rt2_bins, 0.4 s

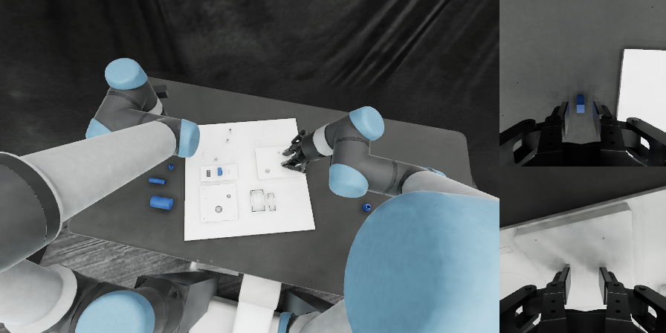R 476 -33 42, 0 50 -87, -100 0 0, 30. L 473 355 50, 0 -1 -100, 31 -95 1, 26. Camera 143 26 758, 37 7 -93, 18 -98 0

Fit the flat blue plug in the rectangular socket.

0 128 128 128 128 128 128 164 128 128 125 128 128 128 176
